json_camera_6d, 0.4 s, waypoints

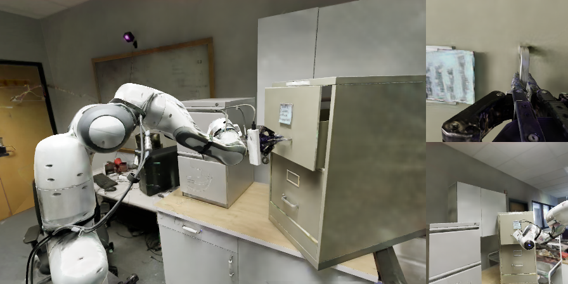R 283 -16 882, 95 -17 25, 10 96 25, 10. Camera 744, -4 -97 -24
{"arm": {"position": [0.283, -0.016, 0.882], "rotation": [0.285, 0.218, -0.933, 0.100, 0.962, 0.255], "gripper": 0.010}}

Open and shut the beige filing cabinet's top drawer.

{"arm": {"position": [0.326, -0.024, 0.896], "rotation": [0.295, 0.220, -0.930, 0.121, 0.957, 0.264], "gripper": 0.000}}
